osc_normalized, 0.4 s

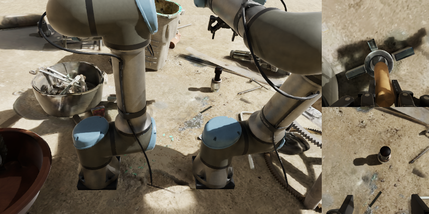R 445 -289 354, 32 -3 -95, -19 -98 -3, 79. L 441 156 162, -1 0 -100, -42 -91 0, 26. Camera -561 1 764, 79 -2 -62, -1 -100 1

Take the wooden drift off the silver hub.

[0.432, -0.151, -0.531, 0.071, 0.306, -0.302, -0.61, -0.260, -0.426, 0.024, -0.001, 0.002, -0.280, 0.91]
